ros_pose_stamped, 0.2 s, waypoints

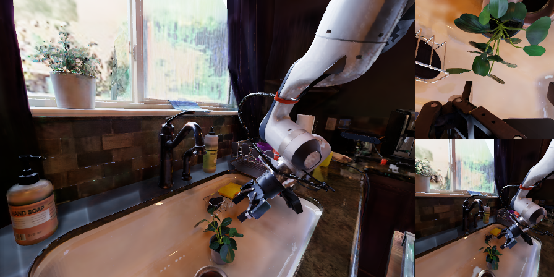R 449 166 -28, 42 56 -71, -80 60 0, 88. Camera 131 565 315, 76 -62 -21, -62 -78 6
pose: {position: {x: 0.4486, y: 0.1662, z: -0.0281}, orientation: {x: -0.414, y: 0.827, z: 0.168, w: 0.341}}
gripper: {position: 0.0883}

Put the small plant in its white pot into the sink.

pose: {position: {x: 0.4490, y: 0.1653, z: -0.0293}, orientation: {x: -0.413, y: 0.828, z: 0.168, w: 0.340}}
gripper: {position: 0.0884}
